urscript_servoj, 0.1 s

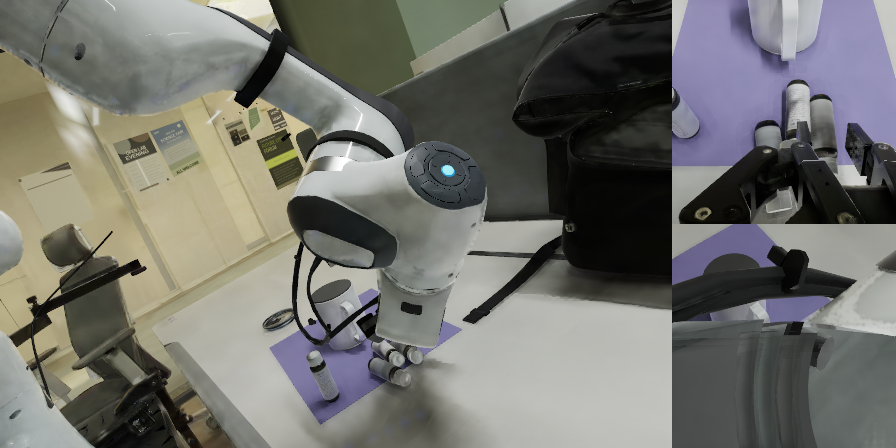R joints -66 45 28 -112 26 125 40, 481 -201 63, 16 71 -68, 98 -21 0, 34. Camera 174 -697 364, 48 85 -20, 76 -52 -38
servoj([-1.1453, 0.7927, 0.4859, -1.9601, 0.4593, 2.1815, 0.6993])
rq_move(159)

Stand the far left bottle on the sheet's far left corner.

servoj([-1.1550, 0.9620, 0.4763, -1.7702, 0.4411, 2.0362, 0.6749])
rq_move(156)
